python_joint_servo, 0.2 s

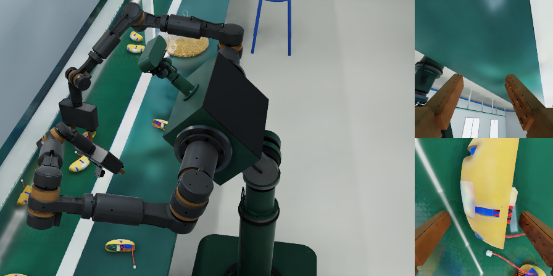R joints 51 89 134 62 121 -54 -29, 700 -197 17, 0 1 -100, -98 22 0, 61. L joints -65 73 25 -93 37 -60 68, 472 78 119, -37 -41 -84, 83 -55 -10, 36. Base. Camera -48 1417 1331, 13 -78 -61, -99 -16 0
right.servo_j([0.893, 1.552, 2.343, 1.082, 2.114, -0.940, -0.504])
right.gripper.move(0.061)
left.servo_j([-1.129, 1.267, 0.435, -1.619, 0.654, -1.046, 1.194])
left.gripper.move(0.036)
base.move(0.000, 0.000, 0.000)

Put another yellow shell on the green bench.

right.servo_j([0.890, 1.553, 2.341, 1.081, 2.113, -0.936, -0.503])
right.gripper.move(0.060)
left.servo_j([-1.129, 1.269, 0.434, -1.619, 0.666, -1.050, 1.213])
base.move(0.000, 0.000, -0.001)
